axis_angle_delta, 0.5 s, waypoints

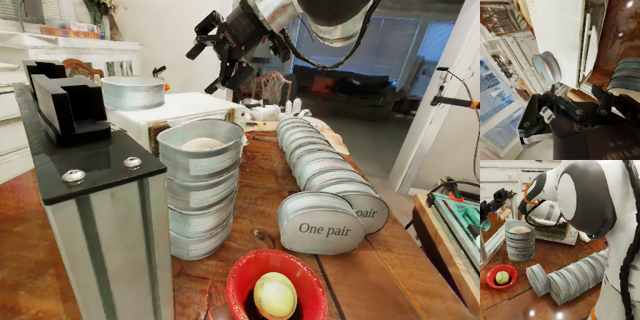R 714 97 301, 70 9 -71, -70 32 -64, 88. Camera 443 549 363, 29 -85 -44, -92 -37 10

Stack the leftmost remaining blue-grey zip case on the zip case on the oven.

position: -17.0 1.8 -4.6; rotation: 0.36 0.67 -0.65 40.6; gripper: 8.8
